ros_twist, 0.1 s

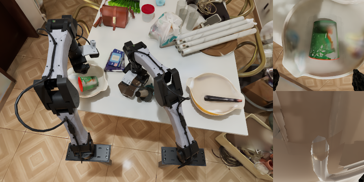R 406 15 48, -1 0 -100, 54 84 -1, 93. L 377 281 209, 8 0 -100, -88 -47 -8, 90. Camera -91 6 858, 46 0 -89, 4 -100 1

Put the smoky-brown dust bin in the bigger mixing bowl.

right_twist: {linear: {x: 0.000, y: 0.000, z: 0.000}, angular: {x: 0.00, y: 0.00, z: 0.00}}
right_gripper: {position: 0.094}
left_twist: {linear: {x: 0.000, y: 0.000, z: 0.000}, angular: {x: 0.00, y: 0.00, z: 0.00}}
left_gripper: {position: 0.091}
